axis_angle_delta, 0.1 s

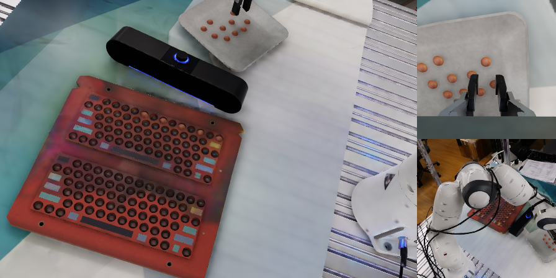R 431 -364 41, -4 1 -100, -58 -82 2, 24. Camera 385 415 733, 1 -50 -87, -93 -31 18

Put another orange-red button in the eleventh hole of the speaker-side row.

position: 1.5 -0.9 -1.4; rotation: -0.03 -0.97 0.26 2.2; gripper: 2.3
